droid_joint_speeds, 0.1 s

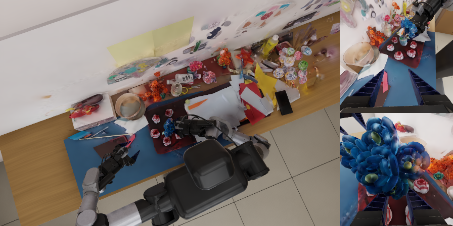R joints -3 -32 30 -130 -38 50 -109, 311 9 79, 45 73 -51, 85 -53 1, 41. L joints -27 108 -64 -113 5 -39 40, 286 248 152, 29 -79 -54, -94 -34 0, 71. Camera 165 83 1488, 15 -8 -99, -44 -90 0

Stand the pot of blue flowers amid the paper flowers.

[0.03, 0.01, 0.06, 0.19, -0.04, -0.17, -0.12, 0.70, 0.00, 0.00, 0.00, 0.00, 0.00, 0.00, 0.00, 0.30]
